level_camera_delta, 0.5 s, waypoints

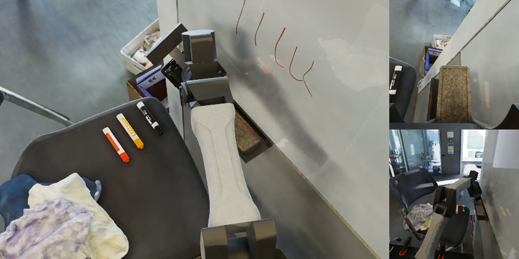R 17 629 492, -15 61 78, 74 -45 50, 47. Camera 829, 0 87 49, 100 0 0

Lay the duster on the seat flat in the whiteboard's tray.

R504509505500501499456
